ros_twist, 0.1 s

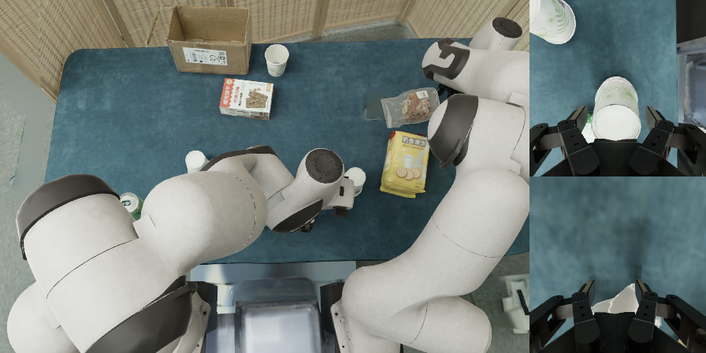R 604 -527 25, -1 1 -100, -99 -14 1, 52. L 248 -89 99, 0 0 -100, -99 11 0, 73. Camera 17 15 1063, 31 0 -95, 0 -100 0

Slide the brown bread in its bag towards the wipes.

right_twist: {linear: {x: -0.006, y: 0.109, z: 0.000}, angular: {x: 0.00, y: 0.00, z: 0.00}}
right_gripper: {position: 0.052}
left_twist: {linear: {x: 0.000, y: 0.000, z: 0.070}, angular: {x: 0.00, y: 0.00, z: 0.00}}
left_gripper: {position: 0.073}
